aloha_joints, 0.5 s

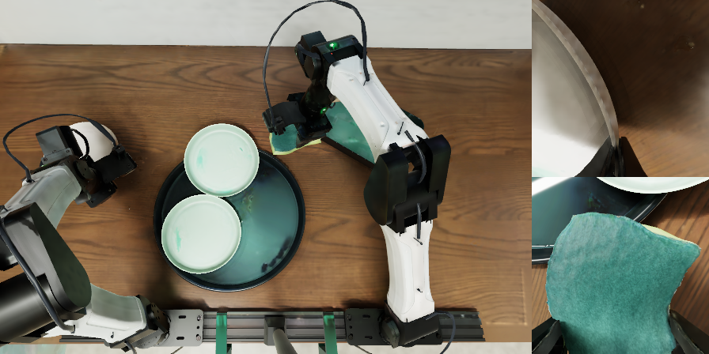R joints 19 137 126 -81 -17 -91, 416 -50 108, -13 26 -96, 92 38 -2, 54. L joints 26 100 53 -23 -3 77, 319 417 39, 28 21 -94, -72 -60 -35, 3. Camera 63 32 788, 34 -2 -94, 0 -100 2
[0.451, 1.743, 0.918, -0.393, -0.054, 1.344, 0.03, 0.331, 2.383, 2.208, -1.419, -0.292, -1.591, 0.57]

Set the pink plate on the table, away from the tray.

[0.451, 1.760, 0.881, -0.383, -0.051, 1.343, 0.20, 0.331, 2.383, 2.208, -1.419, -0.292, -1.591, 0.18]
